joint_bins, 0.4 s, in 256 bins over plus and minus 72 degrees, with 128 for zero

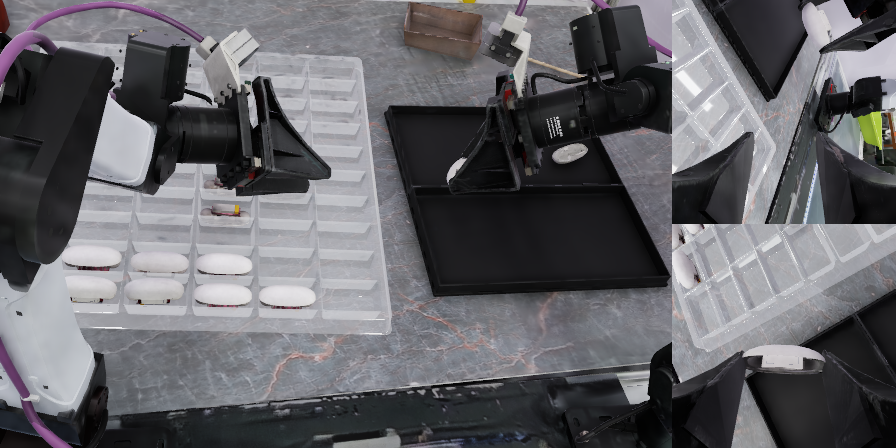R joints 14 82 50 -21 -46 -23, 282 -116 128, 23 80 -55, 85 -44 -29, 58. L joints -16 89 35 27 58 -38, 266 65 133, 21 -95 -24, -41 -30 86, 47. Camera -266 190 713, 61 -20 -77, -12 -98 16

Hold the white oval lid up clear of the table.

136 138 122 176 115 142 137 127 135 121 162 114 88 140
